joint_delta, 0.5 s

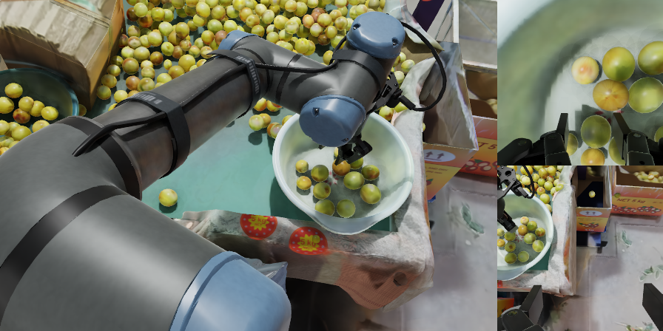R joints -72 -54 -113 -77 82 16, 372 -365 410, 46 0 -89, -1 -100 0, 88. L joints -116 -129 -77 -64 90 22, 591 -127 64, 0 1 -100, -75 -67 0, 42. Camera 154 15 757, 49 3 -87, 8 -100 1

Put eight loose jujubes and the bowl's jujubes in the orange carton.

L588624483395497322500
